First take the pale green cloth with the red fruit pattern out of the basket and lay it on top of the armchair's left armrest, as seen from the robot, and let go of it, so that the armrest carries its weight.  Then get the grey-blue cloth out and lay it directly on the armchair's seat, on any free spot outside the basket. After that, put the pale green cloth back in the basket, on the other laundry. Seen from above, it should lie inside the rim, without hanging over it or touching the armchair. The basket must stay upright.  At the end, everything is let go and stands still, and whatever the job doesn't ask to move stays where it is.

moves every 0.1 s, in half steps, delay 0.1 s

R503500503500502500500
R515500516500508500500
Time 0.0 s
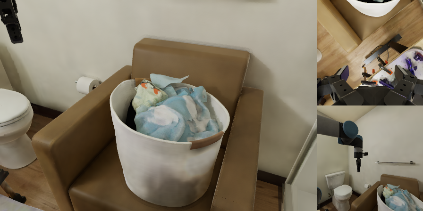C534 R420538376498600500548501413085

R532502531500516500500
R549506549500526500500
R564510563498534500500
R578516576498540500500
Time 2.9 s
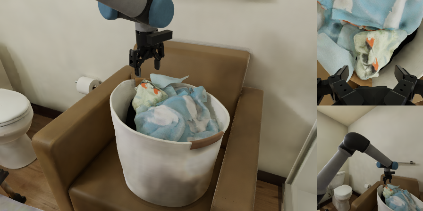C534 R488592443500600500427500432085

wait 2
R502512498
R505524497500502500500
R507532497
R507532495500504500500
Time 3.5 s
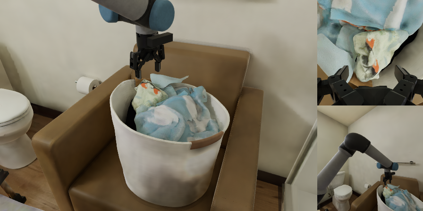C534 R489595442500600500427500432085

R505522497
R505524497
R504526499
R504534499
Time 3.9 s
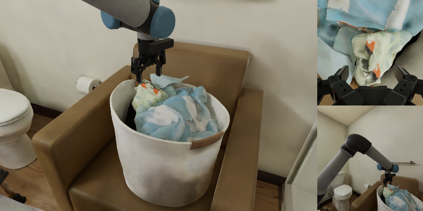C534 R490600442500600500426500433085

R504532499
R502524498
R502524498
R500526498
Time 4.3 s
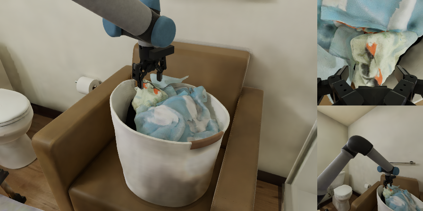C534 R490605442500600500426500433085

R500534498
R500534498
R502524500
R502518500
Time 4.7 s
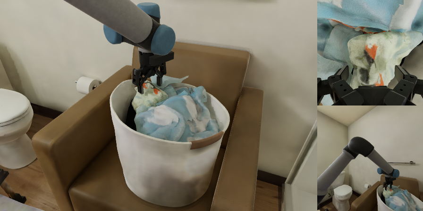C534 R490610442500600500426500433085

R502518500
R500518500
R500514500
R500508500500502500460
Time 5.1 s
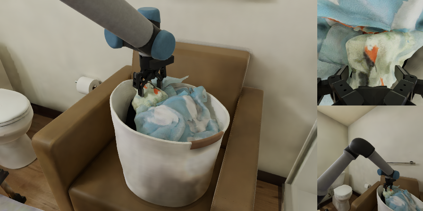C534 R490613442500600500426500433085

R500504500500502500460
R500502500500500500460
R500500500500500500460
R500500500500500500460
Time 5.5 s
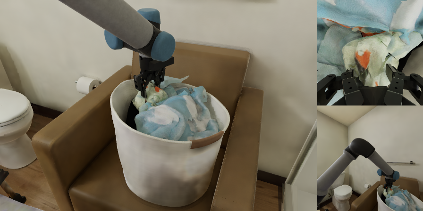C534 R490614442500600500425500433048

R502500500500500500460
R502500500500500500469
R500500500500500500472
R500500500500500500474
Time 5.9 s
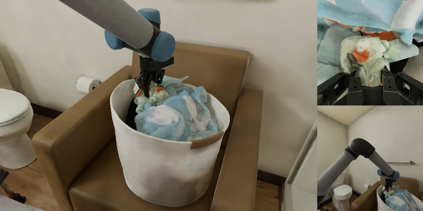C534 R490614442500600500425500434025

R500500500500500500476
R500500500500500500476
R500500500500500500476
hold
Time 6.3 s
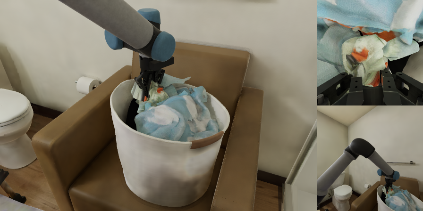C534 R490614442500600500425500434023

hold
hold
hold
R500488500
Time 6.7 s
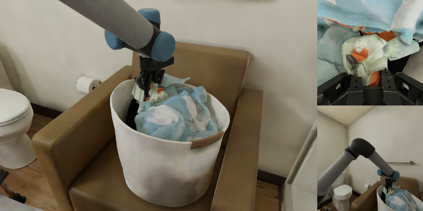C534 R490614442500600500425500433023

R500476500
R500466500
R502462500
R502460502
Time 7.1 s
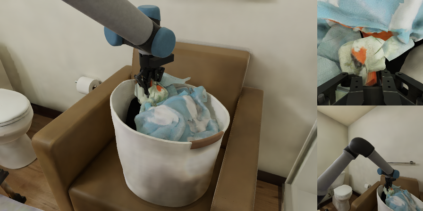C534 R490611441500600500425500433022

R502460502
R502460502
R502460502
R502458502
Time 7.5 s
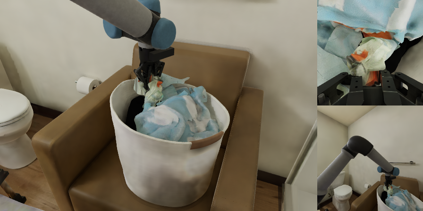C534 R490605441499600500425499434020

R502458502
R499458504
R499458504
R499458504
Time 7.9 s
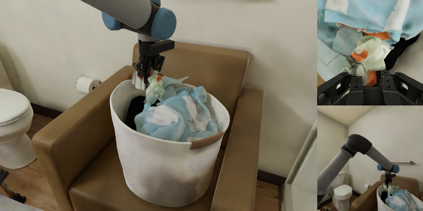C534 R490599441499600500425499434020

R499458504
R495458503
R491458504
R489458504
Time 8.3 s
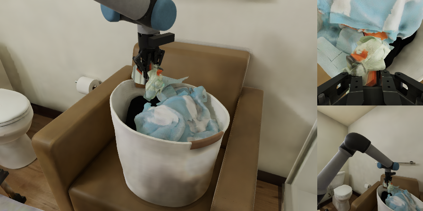C534 R490593441499600500425499434020

R489460506
R489460506
R489460506
R489460506
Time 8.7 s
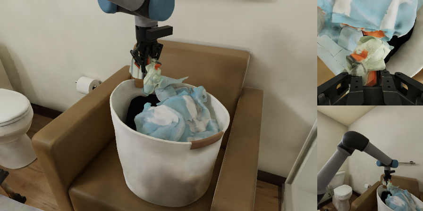C534 R488588441499600500425499434020

R491472504
R495482505
R497490503
R497490505
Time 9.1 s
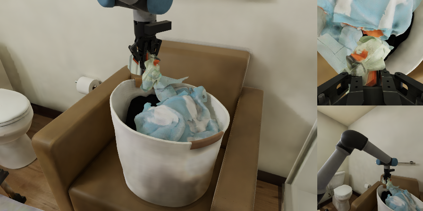C534 R487584442500600500425499434020

R495492503
R497492503
R498496502
hold
hold
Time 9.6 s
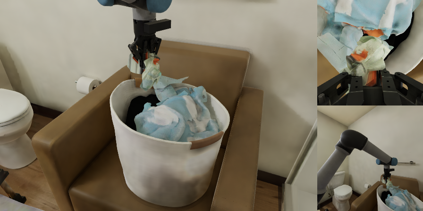C534 R487583442500600500425500433020

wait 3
R458504513500494500490
R354518542500480500490
R227534560500462500490
R287526540500470500490
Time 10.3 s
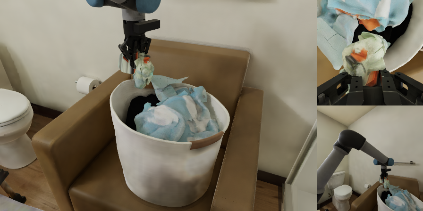C534 R471585446500600500431500428020

R267528517500466500490
R265530498500466500490
R300526496500472500490
R390514490500484500490
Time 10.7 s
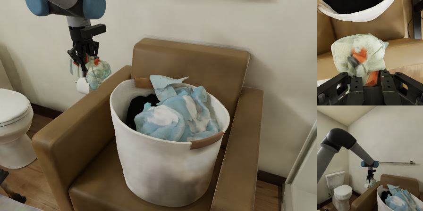C534 R421591450500600500451500413020

R462506494
R470504496
hold
hold
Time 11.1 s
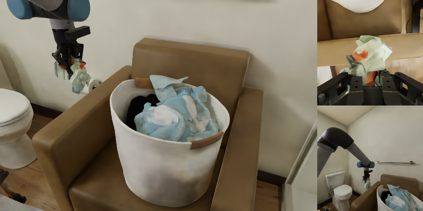C534 R416592449500600500453500412020

hold
hold
hold
R502512500
R502524500
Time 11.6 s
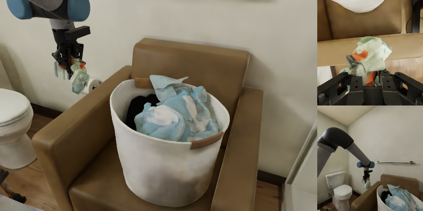C534 R416592449500600500453500412020

R500534500
R500536498
R500538498
R500536498
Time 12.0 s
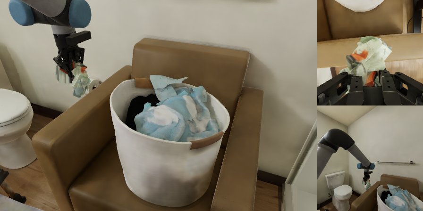C534 R416597449500600500453500412020

R500536498
R500536498
R500538498
R500538498
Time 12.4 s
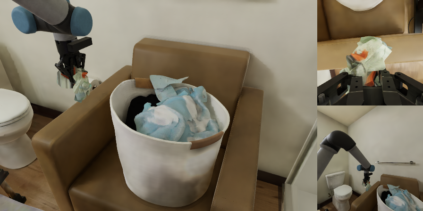C534 R416603449500600500453500412020

R500540498
R500536498
R500536498
R500536498
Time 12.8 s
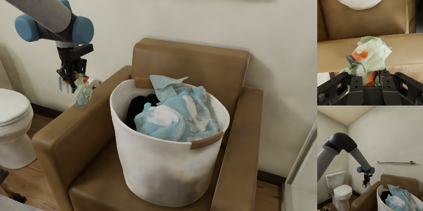C534 R416608449500600500453500412020

R500540498
R500540498
R500540498
R500536498
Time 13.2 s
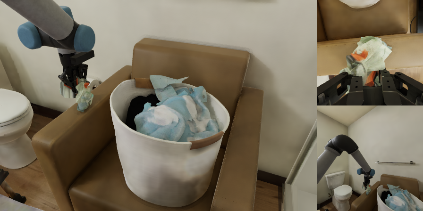C534 R416614449500600500453500412020

R500532498
R499530496
R499528494
R499526494
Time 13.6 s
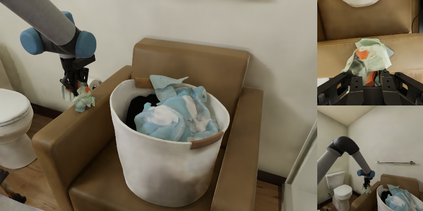C534 R417618450500600501453501412020

R500520492498500502540
R498518491498500502540
R500516490496500501540
R502514492498500500540
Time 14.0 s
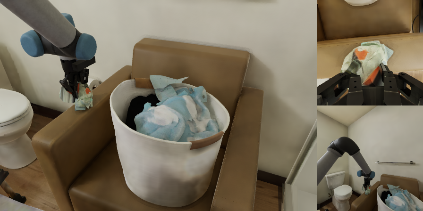C534 R416619450500600501453501412036

R501510494498500500540
R501508496498500500532
R500504498498500502521
R500502500500500500509
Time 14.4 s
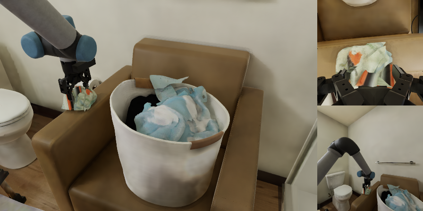C534 R416621449500600500453500412085

hold
hold
hold
hold
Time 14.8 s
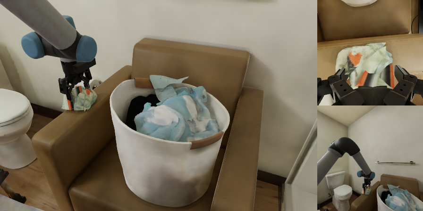C534 R417621449500600500453500412085

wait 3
R498488500
R500476500
R500466500
R500464502
R500462502
R501468504
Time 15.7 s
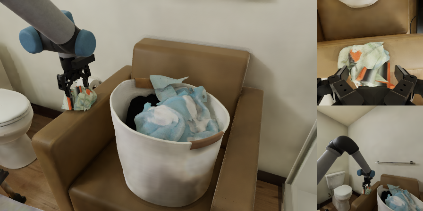C534 R416616448500600500453500412085

R501466504
R502464502
R502460502
R502460502
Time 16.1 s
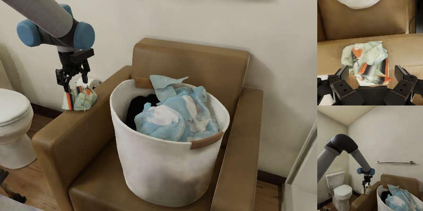C534 R416611448500600500453500412085

R502460502
R502466502
R502480502
R502490502
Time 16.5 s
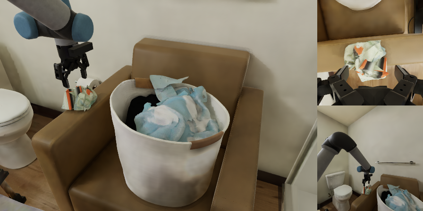C534 R416606448500600500453500412085

R502492502
R502492502
R502494502
R500496502
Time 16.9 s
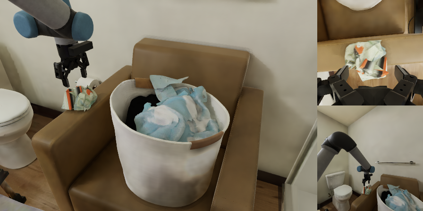C534 R416605449500600500453500412085

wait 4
R513498507
R548492523500494500500
R599486544500486500500
R651482559500480500500
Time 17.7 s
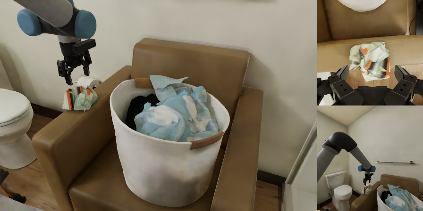C534 R422603452500600501455501411085

R691482562498476502500
R720480554498474502500
R736480537498472502500
R736480516500472500500
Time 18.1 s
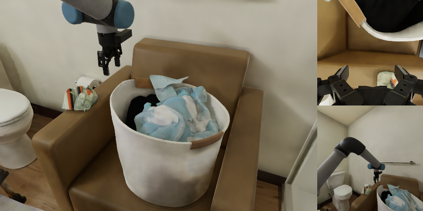C534 R456598463500600500469500405085

R723484499500472500500
R694488485498476500500
R652494480498482502500
R596500482498490502500
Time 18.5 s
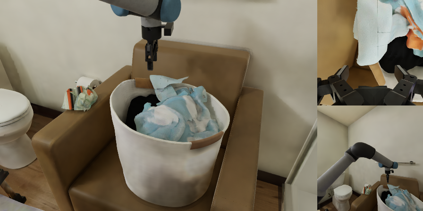C534 R495594463500600501486501401085

R543506489
R511510494
R501510496
R501510496
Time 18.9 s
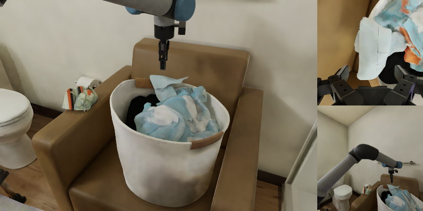C534 R504593462500600500489500401085

R503508497
R503506497
R500504498
hold
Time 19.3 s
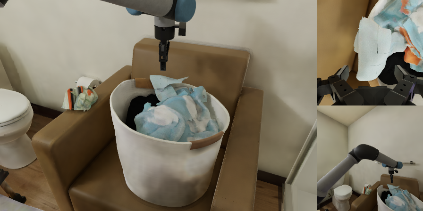C534 R504594462500600500489500401085

hold
hold
hold
R500514498
R501526496500496500500
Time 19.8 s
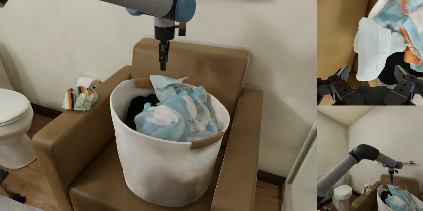C534 R504594461500600500489500401085

R499534496
R499532496500496500500
R499530496500496500500
R501532496
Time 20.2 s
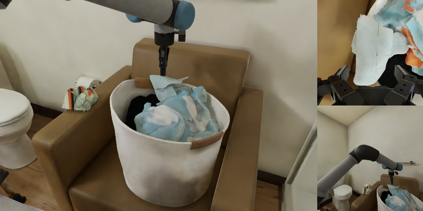C534 R504599461500600500491500400085

R500532498
R500534498
R500532498
R500532498
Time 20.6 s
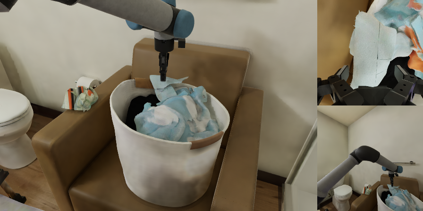C534 R504605460500600500492500400085

R500528500
R500524500
R500518500
R500514500
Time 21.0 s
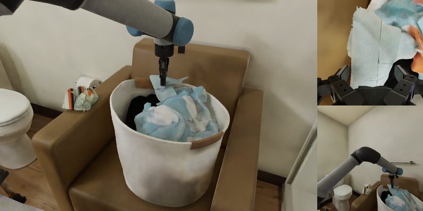C534 R504610460500600500492500400085

R500508500500500500460
R500504498500500500460
R500502498500500500460
R500502500500500500474
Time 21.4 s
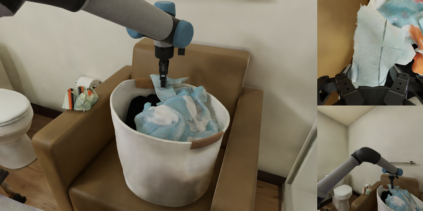C534 R504611460500600500492500400062

R500500500500500500488
hold
hold
hold
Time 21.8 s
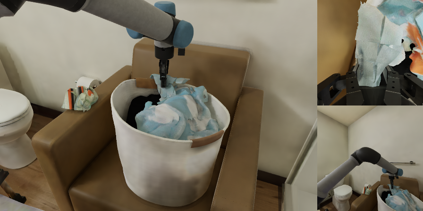C534 R504612460500600500492500400043

hold
hold
hold
hold
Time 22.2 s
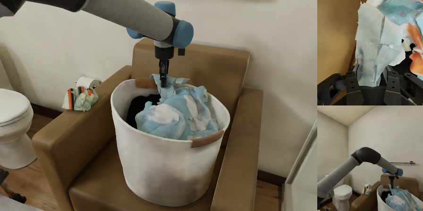C534 R504612460500600500492500400043

R500492502500500500491
R500484502500500500491
R500474500500500500479
R500468502502500500487
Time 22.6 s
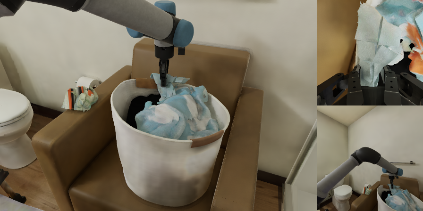C534 R504611460499600499492499400034

R502462502502500498476
R501460504502500498487
R503456505500500498479
R501456506502500498483
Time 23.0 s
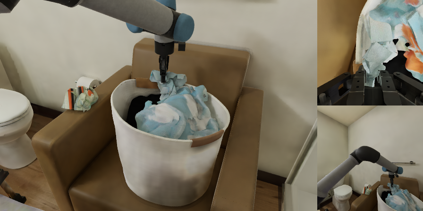C534 R503606459499600499492499400017

R501454506502500498483
R499454504502500498483
R500456502
R500456502
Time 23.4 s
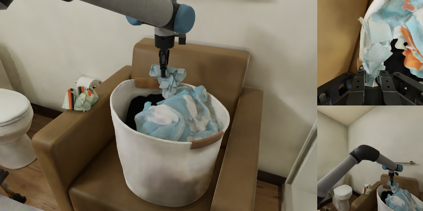C534 R503600460499600500492500400017

R500456502
R500464502
R496466499
R492464498
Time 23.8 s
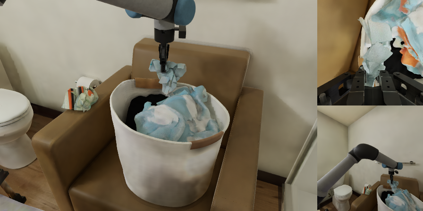C534 R503595459499600500492500400017

R489458496
R487460495
R487460493
R489470496
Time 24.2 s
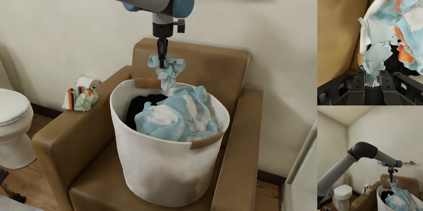C534 R502589458499600500492500400017

R492480498
R496490501
R498492502
R498492502
R498494502
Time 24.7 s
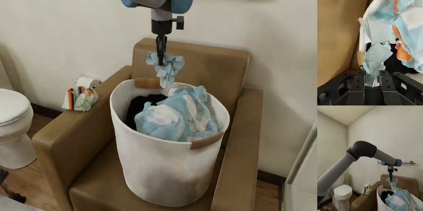C534 R501587458500600500492500400017

R498496502
hold
hold
hold
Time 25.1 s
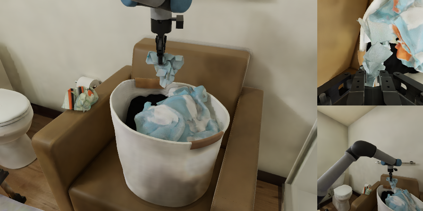C534 R501587458500600500492500400016

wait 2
R495498497
R480492488
R458484477500502500490
R435476461500504500490
